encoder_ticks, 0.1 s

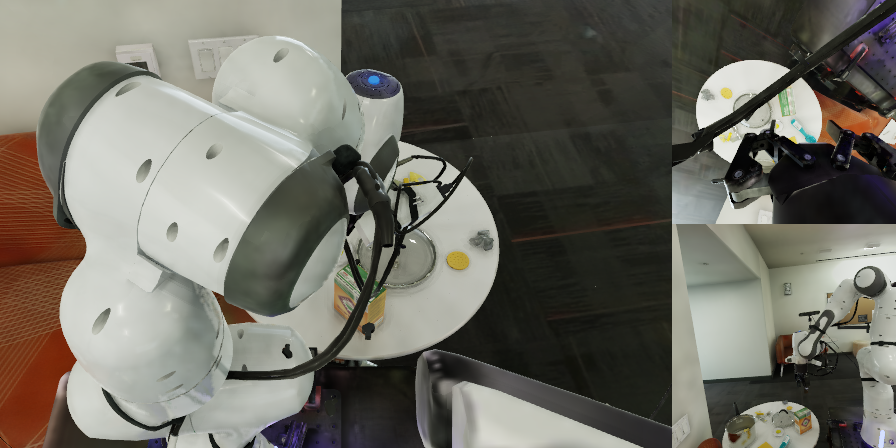R joints 7 -14 -40 -157 -12 147 -55, 343 -192 263, 3 3 -100, -53 85 1, 88. Camera -302 -147 1125, 62 -1 -78, -2 -100 0
2122,1894,1598,262,1912,3717,1418,88

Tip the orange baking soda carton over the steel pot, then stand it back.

2179,2019,1564,278,2013,3802,1295,88
